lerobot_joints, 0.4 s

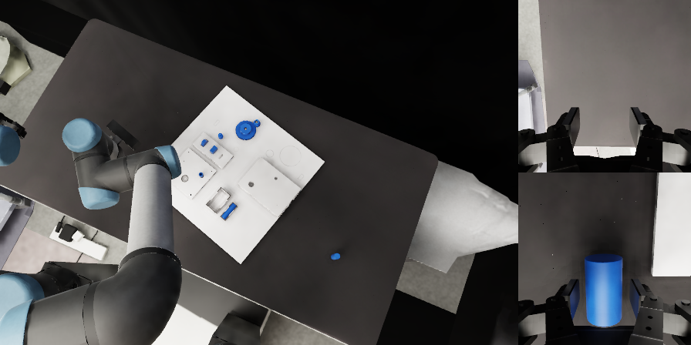R joints -141 -60 102 -132 -90 56, 386 235 32, 0 0 -100, -30 -95 0, 45. L joints -165 -98 123 -115 -90 14, 350 480 185, 0 0 -100, 0 -100 0, 44. Camera 269 -231 1130, 22 9 -97, 39 -92 0
{"right_j1.pos": -141.1, "right_j2.pos": -59.8, "right_j3.pos": 102.0, "right_j4.pos": -132.1, "right_j5.pos": -89.6, "right_j6.pos": 56.2, "right_grip.pos": 53, "left_j1.pos": -165.4, "left_j2.pos": -97.9, "left_j3.pos": 122.8, "left_j4.pos": -114.9, "left_j5.pos": -89.9, "left_j6.pos": 14.5, "left_grip.pos": 52}

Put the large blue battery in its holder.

{"right_j1.pos": -141.1, "right_j2.pos": -60.3, "right_j3.pos": 101.7, "right_j4.pos": -131.3, "right_j5.pos": -89.6, "right_j6.pos": 56.2, "right_grip.pos": 0, "left_j1.pos": -165.4, "left_j2.pos": -97.9, "left_j3.pos": 122.8, "left_j4.pos": -114.9, "left_j5.pos": -89.9, "left_j6.pos": 14.5, "left_grip.pos": 52}
